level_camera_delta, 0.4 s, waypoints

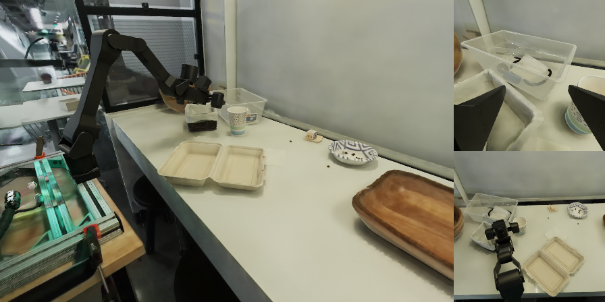R -57 258 993, 60 39 70, 77 -3 -64, 86. Camera 392, -1 45 89, 100 3 0

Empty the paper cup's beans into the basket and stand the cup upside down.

R538491394515526487500
